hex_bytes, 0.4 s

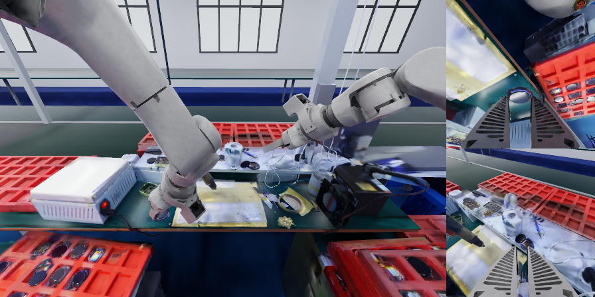R 161 323 547, -40 71 58, 82 0 57, 19. L -200 468 398, -43 84 32, -58 2 -82, 44. Base. Camera 539, 0 51 86, 100 0 0

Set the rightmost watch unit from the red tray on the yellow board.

800800800800800800D509E25267ED8E178B99DB8A800800800
